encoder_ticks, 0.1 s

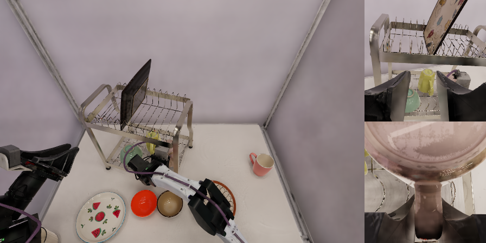R joints 52 134 112 -45 53 59, 404 33 88, 78 -31 -54, -34 -94 5, 19. L joints 24 40 47 19 45 -29, 264 289 433, 89 -35 28, -40 -90 16, 33. Camera -51 -56 877, 69 1 -72, 1 -100 0
2644,3572,3322,1535,2654,2723,19,2325,2500,2588,2265,2565,1717,33

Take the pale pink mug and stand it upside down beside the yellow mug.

2643,3590,3330,1557,2627,2718,0,2325,2500,2588,2265,2565,1717,34
